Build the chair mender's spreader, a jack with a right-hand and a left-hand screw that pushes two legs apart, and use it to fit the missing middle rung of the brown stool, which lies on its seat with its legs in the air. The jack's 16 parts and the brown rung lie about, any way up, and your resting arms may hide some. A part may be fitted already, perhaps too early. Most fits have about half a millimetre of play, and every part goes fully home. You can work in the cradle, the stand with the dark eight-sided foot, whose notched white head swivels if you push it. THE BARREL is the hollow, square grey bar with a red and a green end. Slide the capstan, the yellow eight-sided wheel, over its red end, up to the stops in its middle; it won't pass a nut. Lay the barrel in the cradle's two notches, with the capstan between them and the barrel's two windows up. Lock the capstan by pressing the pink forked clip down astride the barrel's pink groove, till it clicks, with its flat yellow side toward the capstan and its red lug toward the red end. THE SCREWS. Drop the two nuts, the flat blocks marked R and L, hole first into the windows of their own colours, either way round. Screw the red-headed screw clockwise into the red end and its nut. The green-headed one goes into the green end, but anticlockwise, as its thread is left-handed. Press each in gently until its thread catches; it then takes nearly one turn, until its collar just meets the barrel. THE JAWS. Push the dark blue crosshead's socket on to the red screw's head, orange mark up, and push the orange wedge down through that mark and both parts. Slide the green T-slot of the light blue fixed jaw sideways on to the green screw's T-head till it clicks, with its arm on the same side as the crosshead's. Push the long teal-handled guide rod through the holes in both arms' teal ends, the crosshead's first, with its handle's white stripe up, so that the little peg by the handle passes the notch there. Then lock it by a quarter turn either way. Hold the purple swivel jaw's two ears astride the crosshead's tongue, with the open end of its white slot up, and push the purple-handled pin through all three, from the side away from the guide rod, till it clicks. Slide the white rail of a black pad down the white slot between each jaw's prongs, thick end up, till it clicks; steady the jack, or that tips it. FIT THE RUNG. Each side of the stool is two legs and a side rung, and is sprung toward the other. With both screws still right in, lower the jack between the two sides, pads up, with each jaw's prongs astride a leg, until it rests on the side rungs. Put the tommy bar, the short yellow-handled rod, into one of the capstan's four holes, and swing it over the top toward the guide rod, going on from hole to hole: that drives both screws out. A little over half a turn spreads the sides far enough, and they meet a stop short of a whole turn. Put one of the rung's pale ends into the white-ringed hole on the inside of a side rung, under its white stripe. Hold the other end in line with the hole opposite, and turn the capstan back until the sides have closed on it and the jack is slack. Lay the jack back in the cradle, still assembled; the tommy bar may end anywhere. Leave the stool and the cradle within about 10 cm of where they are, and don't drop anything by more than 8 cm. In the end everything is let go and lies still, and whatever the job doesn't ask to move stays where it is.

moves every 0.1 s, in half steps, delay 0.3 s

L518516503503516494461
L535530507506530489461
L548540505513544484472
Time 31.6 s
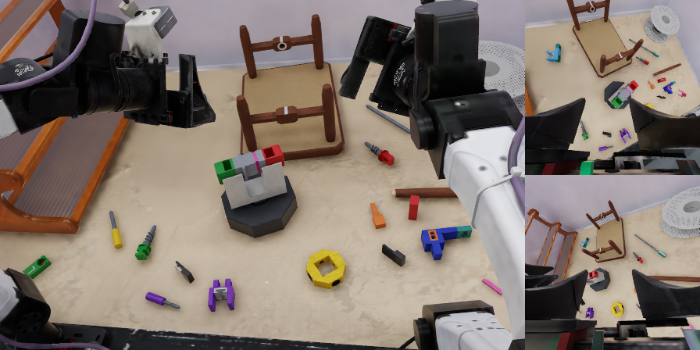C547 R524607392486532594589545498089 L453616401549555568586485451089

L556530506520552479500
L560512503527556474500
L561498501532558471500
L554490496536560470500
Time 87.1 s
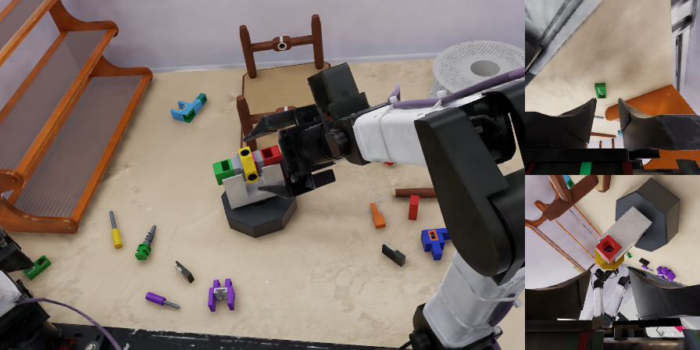C547 R476641390436561546517570431077 L363668371498600504428496570045

L505500495
L504498499
hold
hold
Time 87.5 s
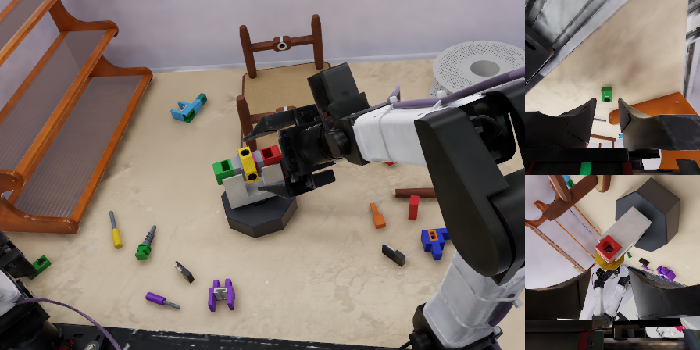C547 R476641390436561546517570431077 L364669368500600499427501569045

hold
hold
hold
hold
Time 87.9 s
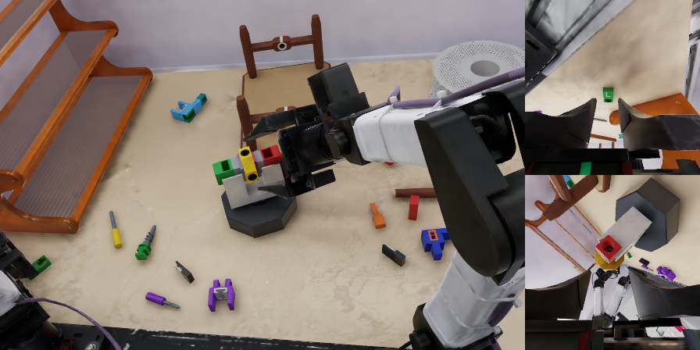C547 R476641390436561546517570431077 L365669368500600499427501568045

hold
L496508497
L495512495
L495516495
L494518501
L491518504
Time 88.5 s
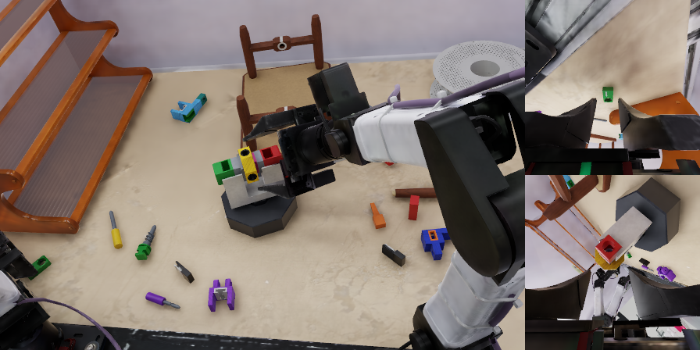C547 R476641390436561546517570431077 L365669367500600499427501568045

L491520506
L491522506
L491518506
L491512506
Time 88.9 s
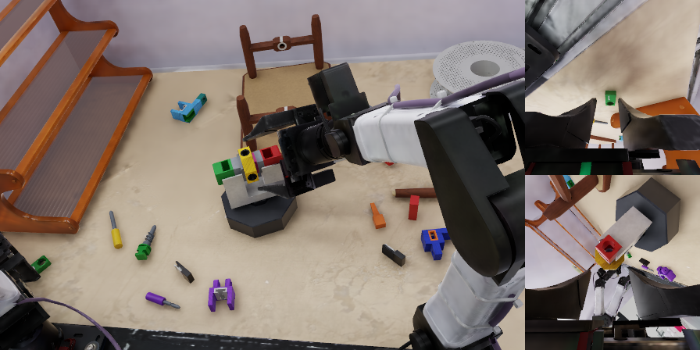C547 R476641390436561546517570431077 L365671366501600498426502568045

L491506506
L491504506
L493504505
L493504505
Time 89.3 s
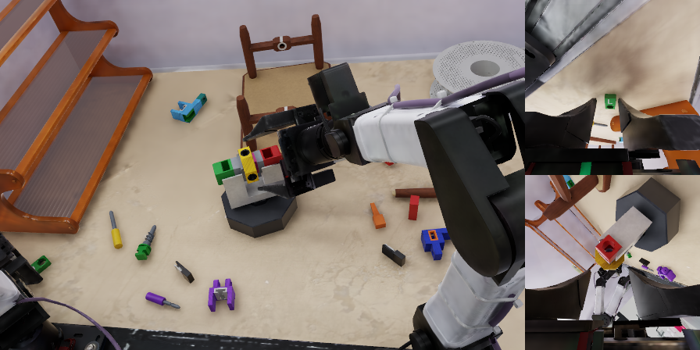C547 R476641390436561546517570431077 L365673367501600498426501568045

L495504503
L495502503
hold
hold
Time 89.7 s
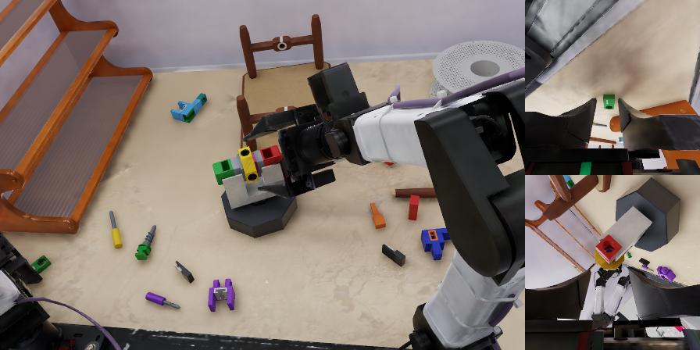C547 R476640390436561546517570431077 L365674367500600499427501568045

hold
hold
L502500500500498498464
L502500500500498500464
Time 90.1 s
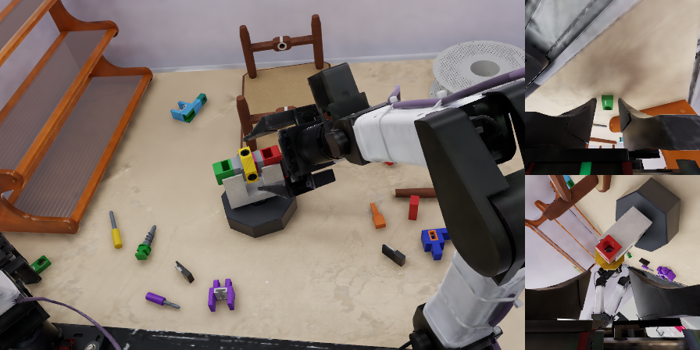C547 R476640390436561546517570431077 L364674367500600499427500569045

L502500500500498500474
L502500500500498500488
L502500500500498500488
L502500500500498500488
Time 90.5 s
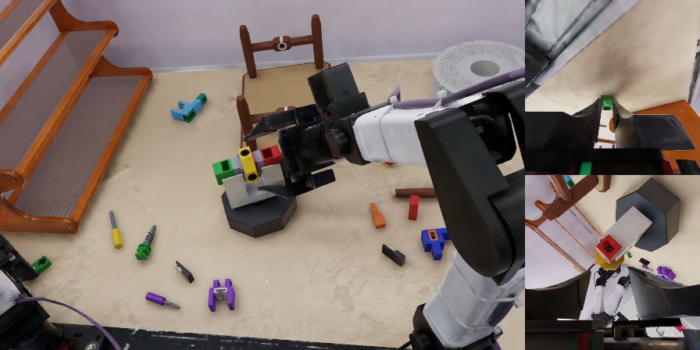C547 R476640390436561546517570431077 L364674367500600499427500569021

L502484500
L502470500500500500490
L502454500
L499442504
L495450507
L497464506
L500480500
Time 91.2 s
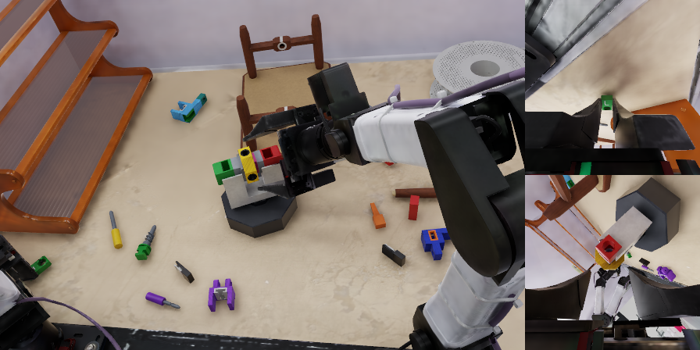C547 R476640390436561546517570431077 L365672367500600499427501568021

L500484502
L495482505
L495482507
L495484507
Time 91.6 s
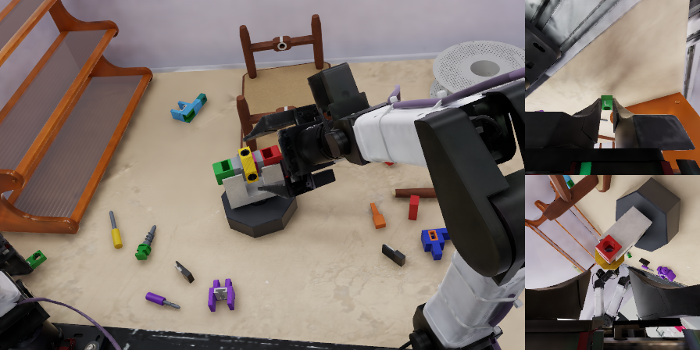C547 R476640390436561546517570431077 L365668367500600499427501568021

L497490506
L500496502
hold
hold
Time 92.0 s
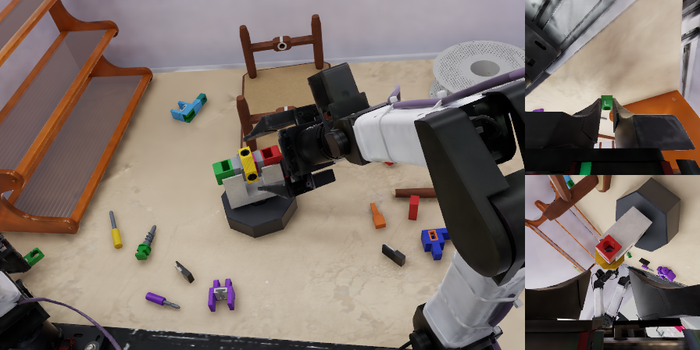C547 R476640390436561546517570431077 L364667367500600499427501568021

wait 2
R492492478501500494500 L511476518506508503490
R484482454500500488500 L521452532511516508490
R480476433502500480500 L530432546514522511490
R483486438497500481500 L524444533513516508490
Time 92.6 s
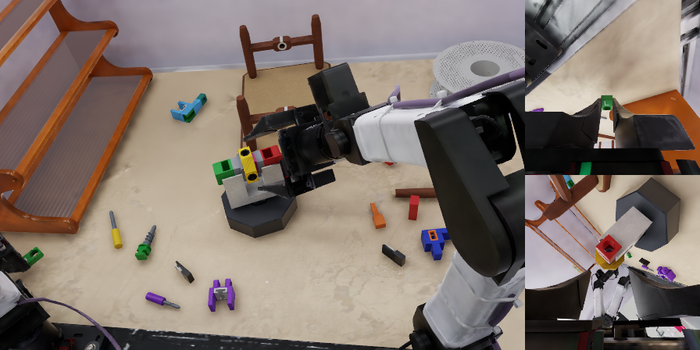C547 R476640390436561546517570431077 L364666367500600499427501568021

R498506435496504477500 L534450525511516504490
R509524430495510471500 L543454520510518502490
R511532419496508469500 L548446525514522503490
R520554414498508467500 L553442530518526503490
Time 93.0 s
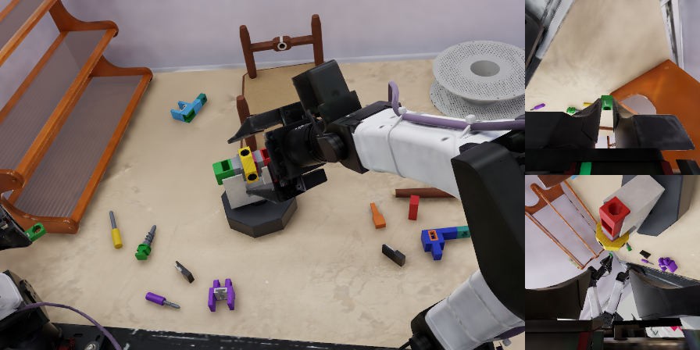C547 R472633382437561548521573435077 L368657374494599508436490576021

R535586421496512467500 L554444528520526502490
R539604434494512466500 L553456522516524499490
R532588457493512472500 L557454523520528500490
R526558482496510479500 L563452524523532498490
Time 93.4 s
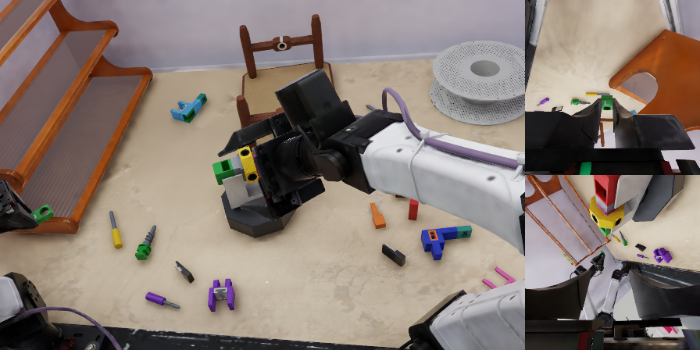C547 R471630371441563551527574439077 L375648379492598517447482583021

R519542497497510485500 L549462521519526497490
R517540495496506487500 L553460522521530496490
R514540492494504487500 L557462523523532496490
R512538490494502487500 L571458523527542497490
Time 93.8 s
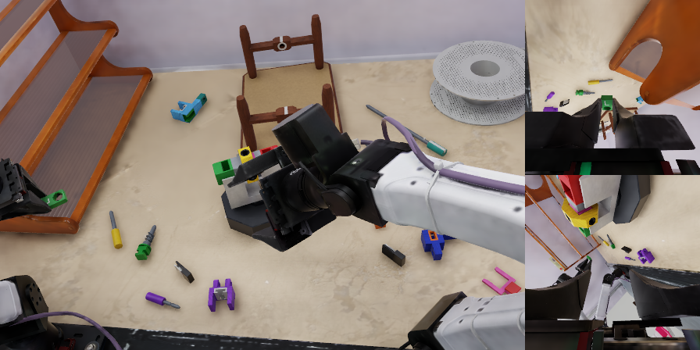C547 R473637365448568552531572437077 L384641381495596527462473589021

R510532492496502489500 L578452527533548496490
R507524495496502491500 L575452532536548494490
R507518497497502495500 L575454534536548494490
R502510498 L575456534538550495490
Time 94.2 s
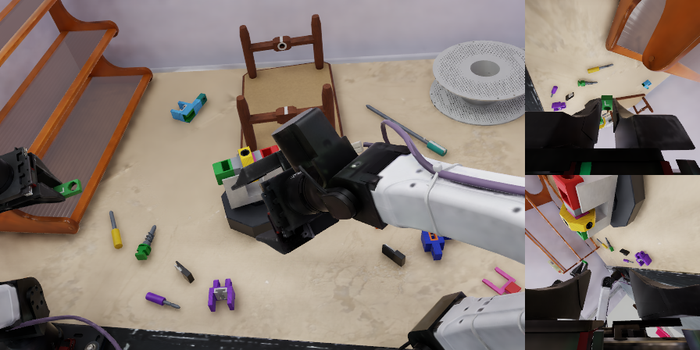C547 R474640365451569553532571437077 L393636382502594535477466591021

R500506498 L577454534540552495490
L577454533542552495490
L578454531542554495490
L578458529543554496490
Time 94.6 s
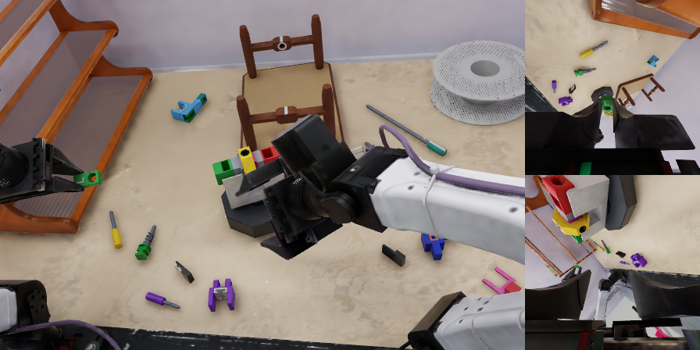C547 R475642364453571552533569436077 L404632383513589544496456590021

L578460529544554494490
L578464527544554494490
L577470522543554496490
L576478518543554496490
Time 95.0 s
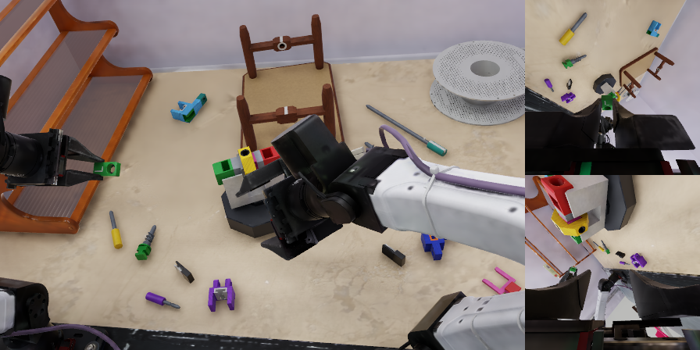C547 R475643364454572552533569435077 L414627384527582551516444581021

L576484516543554498490
L574486516545552498490
L574484516547552497490
L572484515547552497490
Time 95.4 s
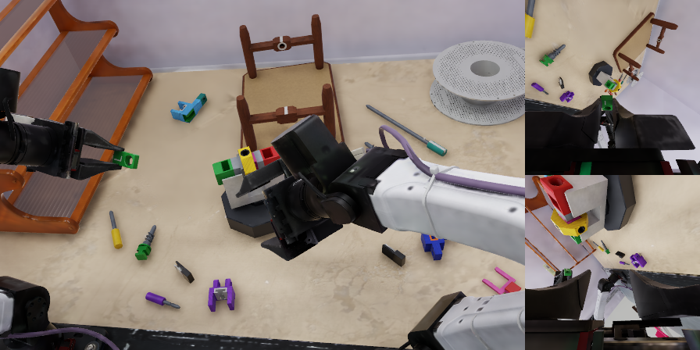C547 R475643364454572552533569435077 L424623385541572555533431565021

L572484515549552497490
L570486515551552497490
L571486511553552498490
L567488510555550498490
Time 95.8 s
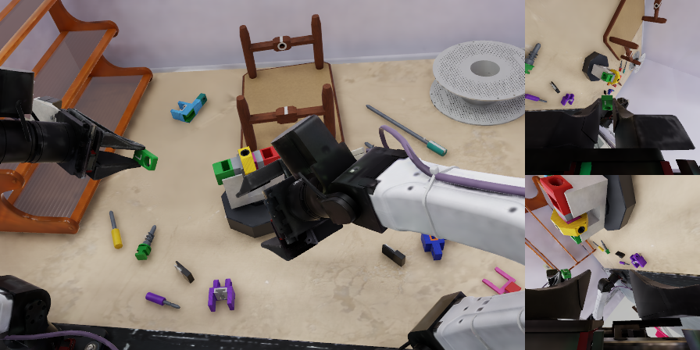C547 R475643364454572552533569435077 L433622385554563555545423545022

L565488510558548496490
L561490509560548497490
L559490511560546497490
L557490510562546497490
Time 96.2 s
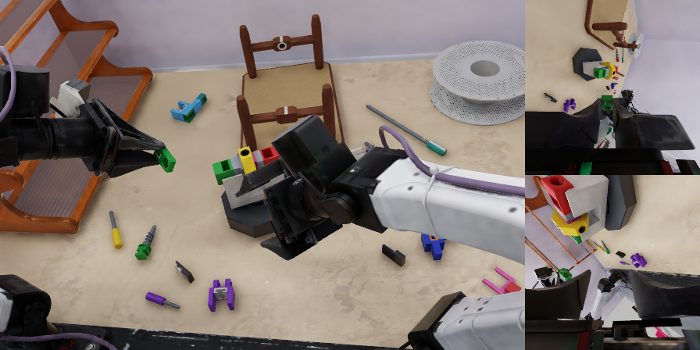C547 R475642364453571552533569435077 L442621385566554552552417520022

L555490510564544495490
L550492507566542496490
L548492507568542496490
L545492508570540495490
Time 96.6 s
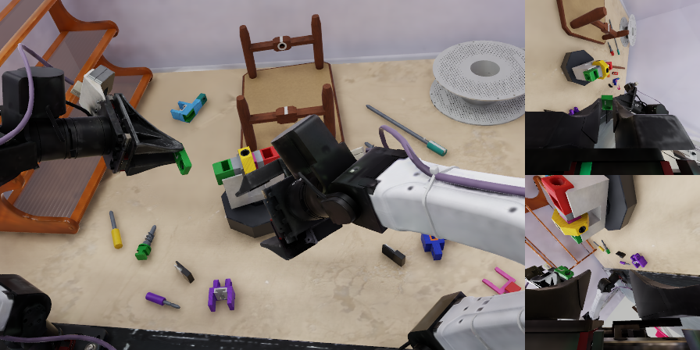C547 R475642364453571552533569436077 L449622385575545548554416493022

L543492510570538495490
L539494509570536495490
L537492509572536495490
L533492510574534495490
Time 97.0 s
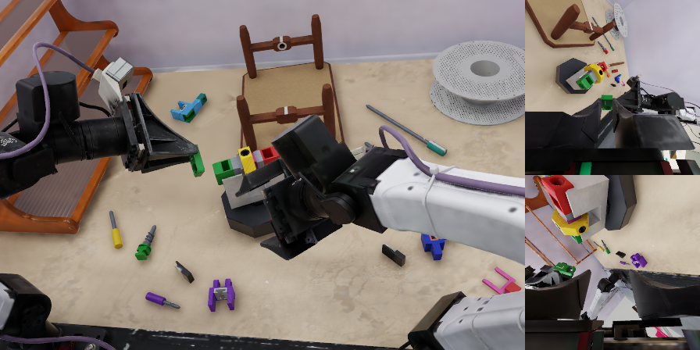C547 R475642364453571552533569436077 L454623385583535543552422465022

L531494510574532495490
L524496511576530496490
L522494512576528496490
L518494513578526496490
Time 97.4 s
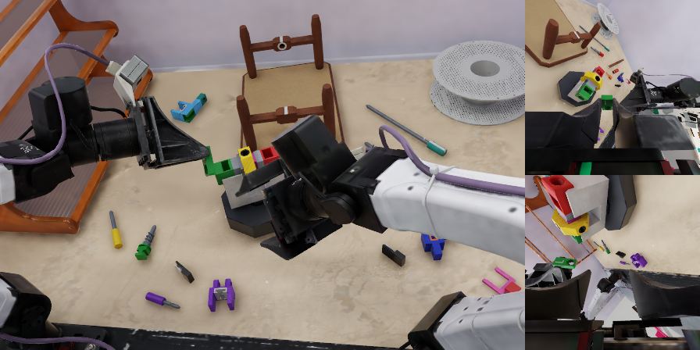C547 R475642364453571552533569436077 L459625387588526539546434441022

L516494515578524494490
L510494514576522496490
L508494514574520495490
L504488511564516494490
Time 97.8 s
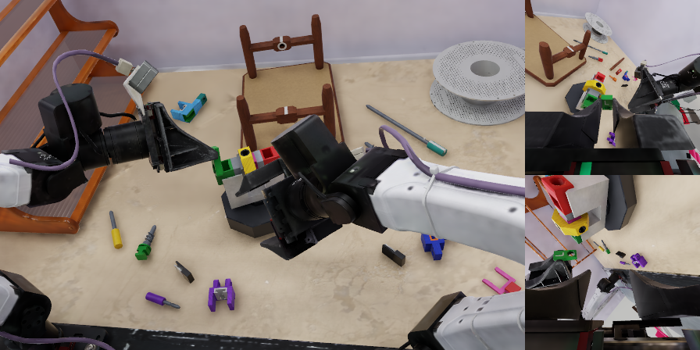C547 R475642364453571552533569436077 L461627389592518534538452421022

L502488513564514494490
L497492514562512495490
L496492511558510496490
L494492509543508496490
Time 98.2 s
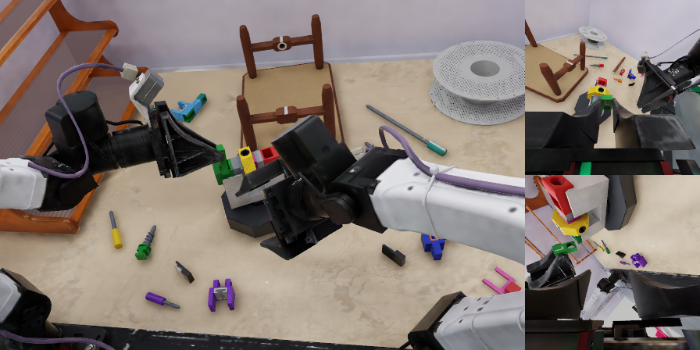C547 R475642364453571552533569436077 L463629390595511529531474409022

L495490503533506496490
L496490501523504494490
L494494499519502495490
L494498499515502497490
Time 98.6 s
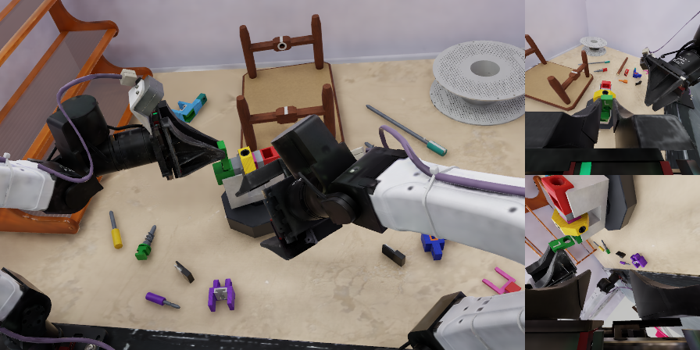C547 R475642364453571552533569436077 L464629392596506527527491404022

L494500499515502497490
L496498499513502496490
L498494502511502496490
L500488502507500495490
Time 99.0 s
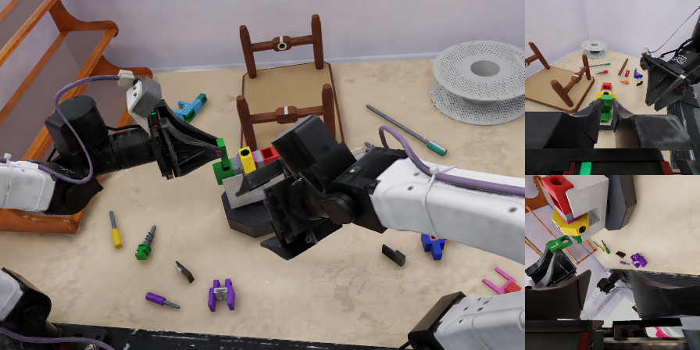C547 R475642364453571552533569436077 L463628392596504526526495404022

L500488502505500497490
L500494500
hold
hold
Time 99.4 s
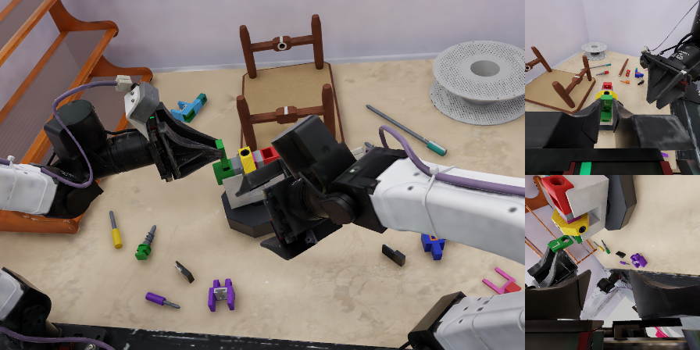C547 R475642364453571552533569436077 L463628392597502525525499403022

hold
L498506502500500500490
L495512503502502498490
L495512503
L497510504
hold
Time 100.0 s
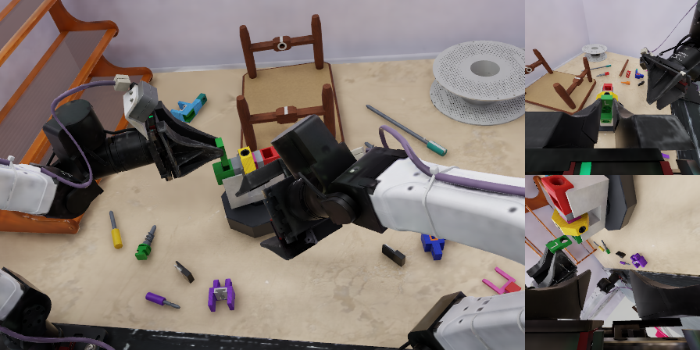C547 R475642364453571552533569436077 L463628392597501525525500403022

hold
hold
hold
hold
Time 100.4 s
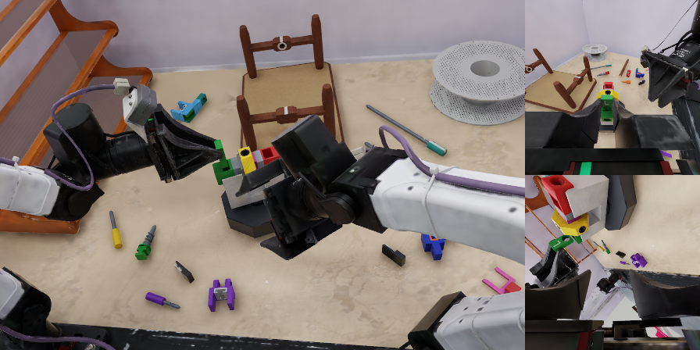C547 R475642364453571552533569436077 L462629392597500525525500403022

L500504502
hold
hold
hold
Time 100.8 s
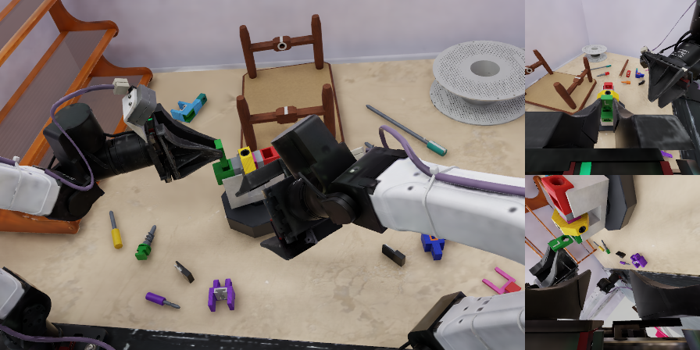C547 R475642364453571552533569436077 L462629392597500524524500403022

hold
L500502500
L500504500
L500506500
L500508500
L498508498
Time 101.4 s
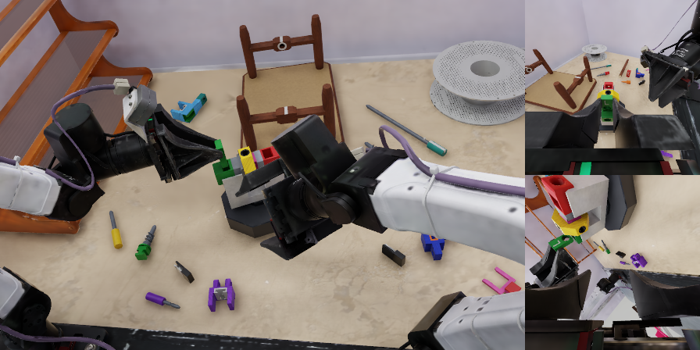C547 R475642364453571552533569436077 L462629392597500524524500403022

L498508498
L498508498
L500508500498500498490
L500510500
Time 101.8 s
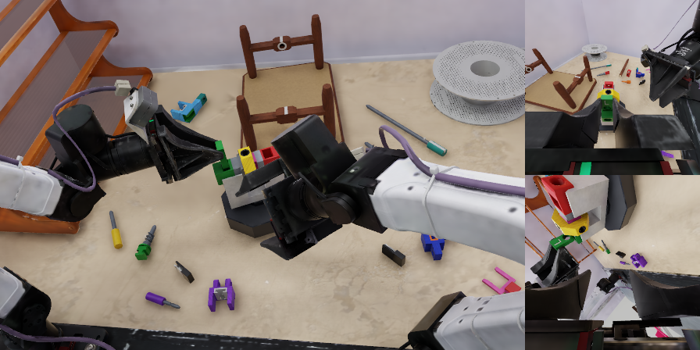C547 R475642364453571552533569436077 L462630393597500524524500403022

L500510500
L498508500
L498508500
L498508500
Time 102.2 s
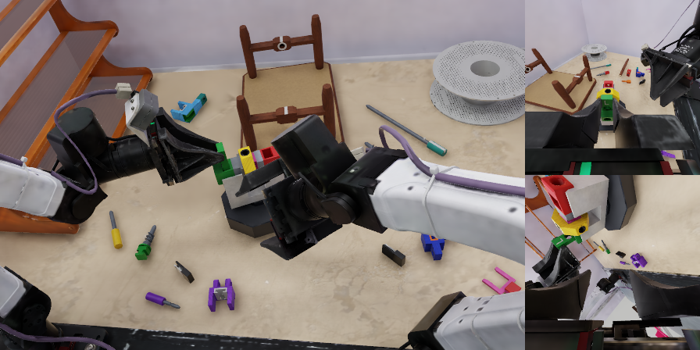C547 R475642364453571552533569436077 L463631392597499524524501403022

L498508502
L498508502
L498508502
L498508502
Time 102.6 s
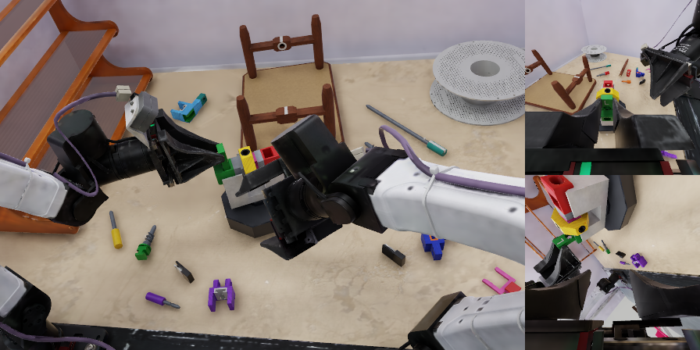C547 R475642364453571552533569436077 L463631392597498524524502403022

L498508502
L498506502
L498506502
hold
hold
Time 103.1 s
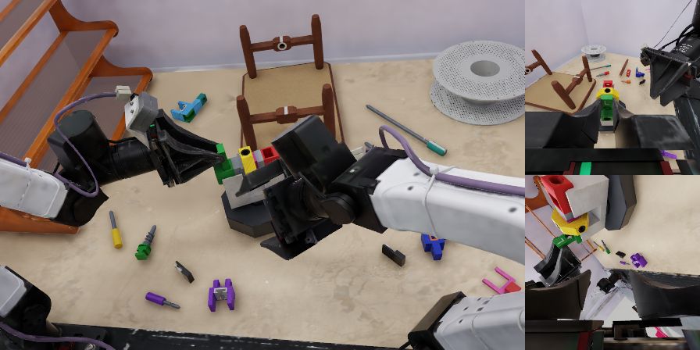C547 R475642364453571552533569436077 L462631392597498524524501403022

hold
L500506500
L500510500
L500512500
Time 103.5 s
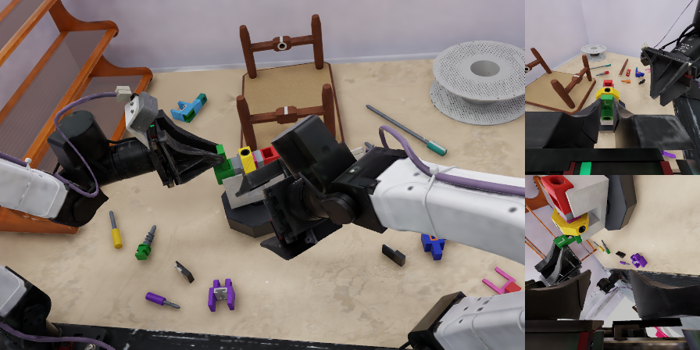C547 R475642364453571552533569436077 L462632392597499524524500403022

L500512500
L500510500
L500508500
L500510500
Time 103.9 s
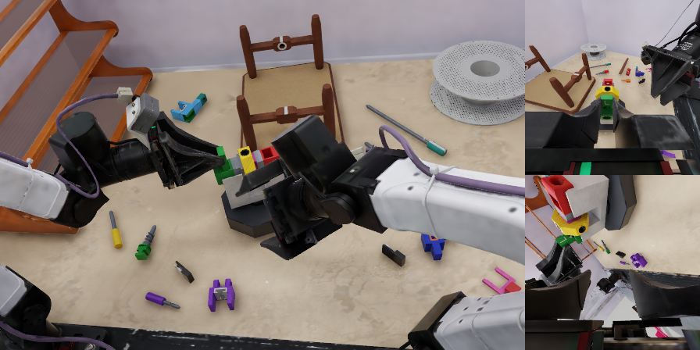C547 R475642364453571552533569436077 L462633392597499524524499403022

L500508500
L500508500
L500508500
L500508500
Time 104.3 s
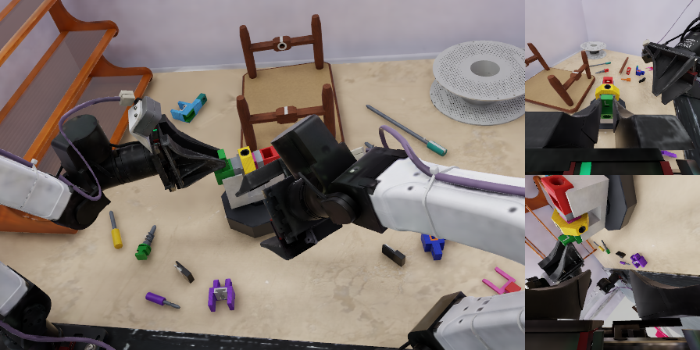C547 R475642364453571552533569436077 L462635392597500524524499403022

L500508500
L500506500
L500508500
L500508500
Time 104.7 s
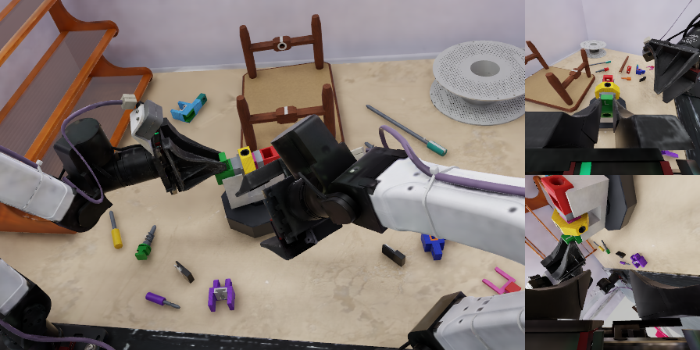C547 R475642364453571552533569436077 L462636392597500524524499403022

L500508500
L500508500
L500508500
L500508500
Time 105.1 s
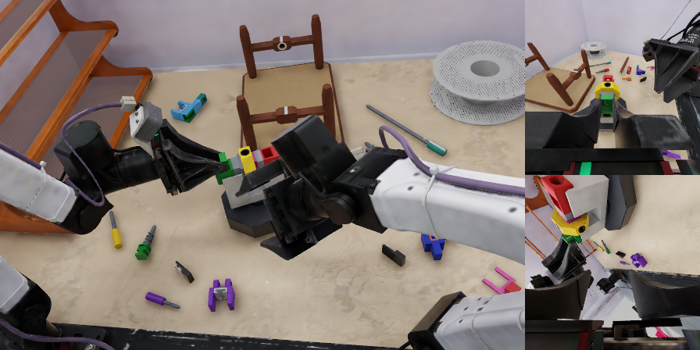C547 R475642364453571552533569436077 L462636392597498524524500403022

L500508500
L500508500
L500506500
L500506500
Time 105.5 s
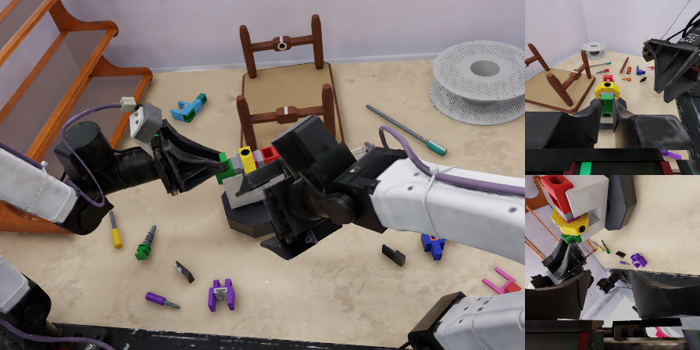C547 R475642364453571552533569436077 L462636392597498524524500403022

L500506500
L500506500
L500506500
L500506500
L500506500
L500506500
L500506500
L498506500
L500506500
L500506500
L500506500
L500504500
hold
L500502500500500500518
L500502500500500500518
L500502500500500500516
L500488500505502497500
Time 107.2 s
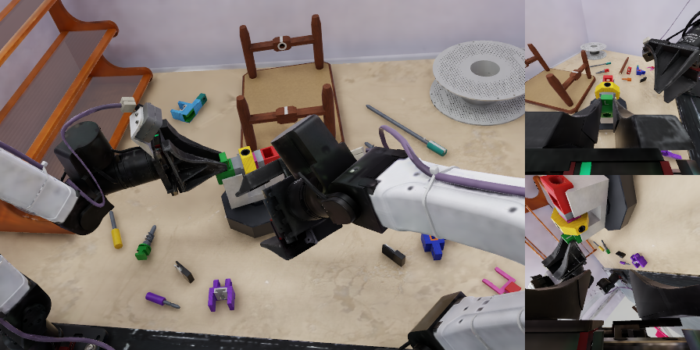C547 R475642364453571552533569436077 L462637392597498524524500403022

L502476498509502494500
L502476498509502494500
L502476500507502493500
L502478500507502493500
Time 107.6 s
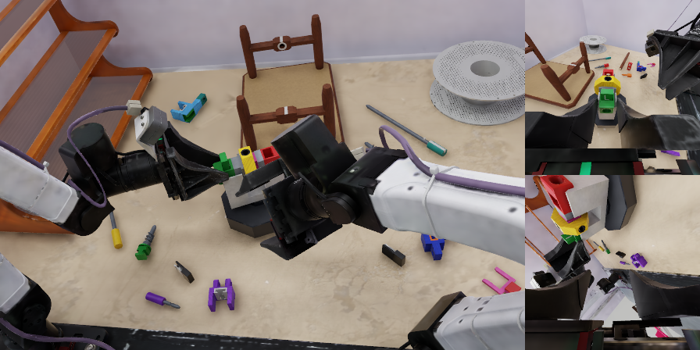C547 R475642364453571552533569436077 L462640392597503525525497403038

L502478500507502493500
L502478500507502493500
L502478500507502493500
L502480500507502495500
L500486500505502497500
L500490498
L500492498
L502492498
